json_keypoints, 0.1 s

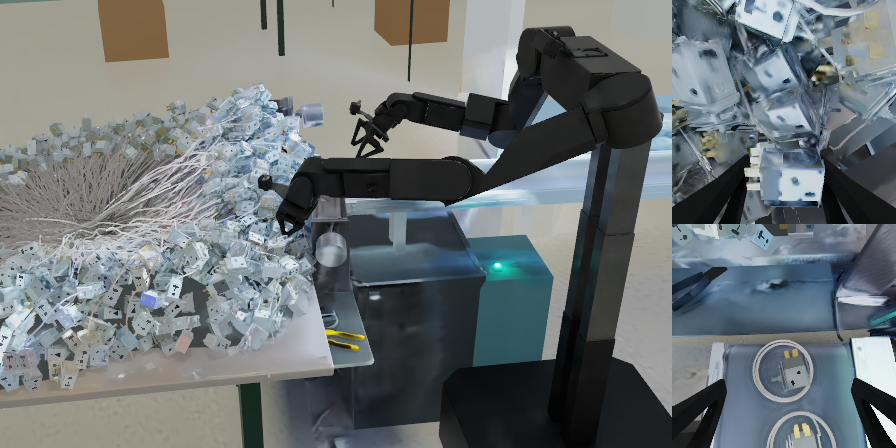R 406 -517 71, 66 -3 -75, -4 -100 1, 99. L 651 -51 93, 24 -34 -91, -50 -85 19, 51. Camera 820 1654 1031, -14 -87 -48, -99 16 0
{"right": {"points": [326.0, -513.2, 160.9, 408.1, -457.8, 70.7, 403.2, -576.7, 71.7]}, "left": {"points": [622.7, -9.9, 202.7, 633.3, -80.6, 100.0, 668.8, -20.7, 86.9]}}

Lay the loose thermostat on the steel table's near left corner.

{"right": {"points": [326.0, -513.3, 160.9, 408.1, -457.5, 70.6, 403.1, -577.2, 71.7]}, "left": {"points": [624.1, -1.2, 250.8, 645.1, -63.5, 147.4, 669.6, -21.2, 138.8]}}
